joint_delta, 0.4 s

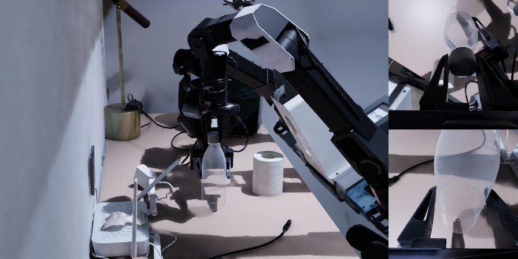R joints 47 127 -60 -59 30 -35, 303 123 92, 12 97 -20, 99 -12 0, 57. L joints -50 102 -104 70 23 -89, 305 133 194, -1 0 -100, 69 -72 0, 30. Camera 596 1406 632, -18 -93 -31, -98 19 0

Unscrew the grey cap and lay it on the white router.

R500500500500500500460 L492504474527507069470
